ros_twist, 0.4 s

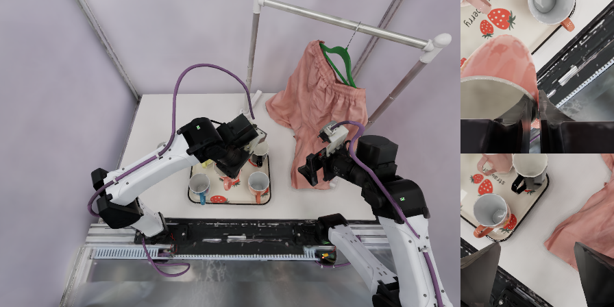R 177 -215 286, 68 49 -54, 58 -82 -1, 82. L 152 20 264, 22 -33 -92, -71 -70 8, 7. Camera -112 16 856, 49 3 -87, 1 -100 -3

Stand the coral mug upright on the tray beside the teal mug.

right_twist: {linear: {x: 0.000, y: 0.000, z: 0.000}, angular: {x: 0.00, y: 0.00, z: 0.00}}
right_gripper: {position: 0.083}
left_twist: {linear: {x: 0.001, y: 0.000, z: 0.001}, angular: {x: 0.00, y: 0.01, z: 0.01}}
left_gripper: {position: 0.000}
